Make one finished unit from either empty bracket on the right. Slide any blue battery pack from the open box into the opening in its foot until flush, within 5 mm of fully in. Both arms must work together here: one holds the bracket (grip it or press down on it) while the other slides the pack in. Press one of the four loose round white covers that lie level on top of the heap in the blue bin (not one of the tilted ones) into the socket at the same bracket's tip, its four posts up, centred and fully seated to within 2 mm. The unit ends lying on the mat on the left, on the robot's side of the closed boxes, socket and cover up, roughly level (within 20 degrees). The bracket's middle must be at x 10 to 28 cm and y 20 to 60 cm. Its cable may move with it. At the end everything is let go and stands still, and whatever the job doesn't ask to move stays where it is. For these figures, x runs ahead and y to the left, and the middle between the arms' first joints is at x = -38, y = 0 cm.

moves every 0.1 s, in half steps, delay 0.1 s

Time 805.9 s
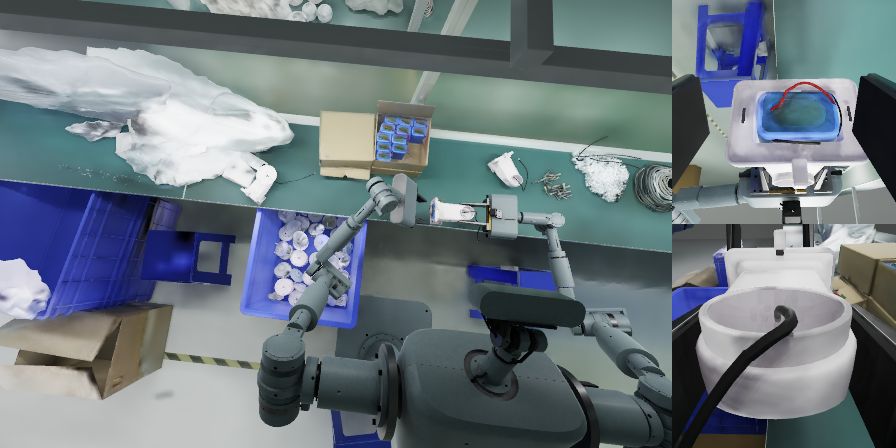C580 R612741302402513512512501599057e699731206 L578739303564576493511499599069e485729252

L504504498
L502504496
L502502496
L504502498
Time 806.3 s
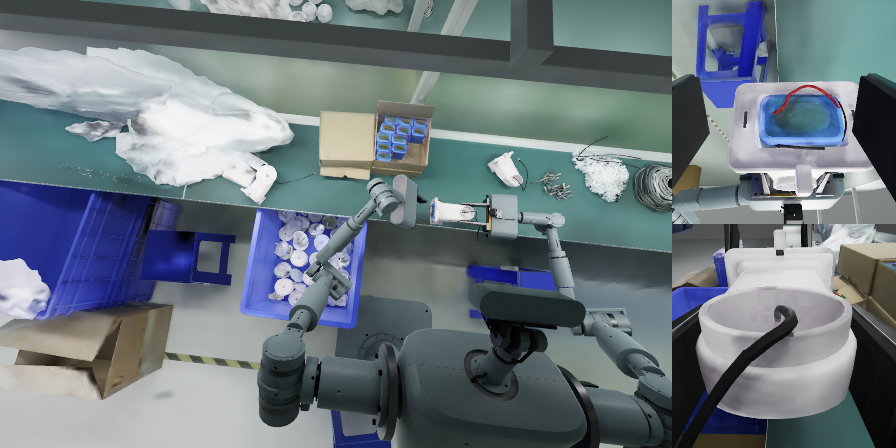C580 R612741302402513512512501599057e699731206 L579740303564576493511499599069e485729251

L504504498
L502504498
L502502500
L502502498
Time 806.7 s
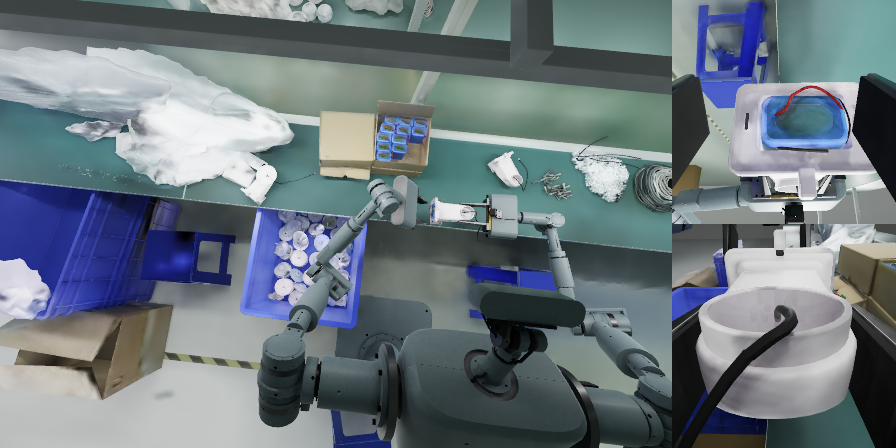C580 R612741302402513512512501599057e699731206 L579741303564576493511499599069e485729251

L502504498
L504504498
L504504498
L502504498
L502502498
